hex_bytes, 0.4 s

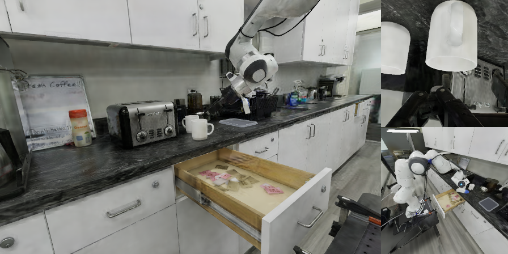R 64 123 840, -77 60 24, -25 7 -97, 55. Camera 248, -1 21 98, 100 5 0

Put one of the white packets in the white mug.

9C4BF484051FC9C490634
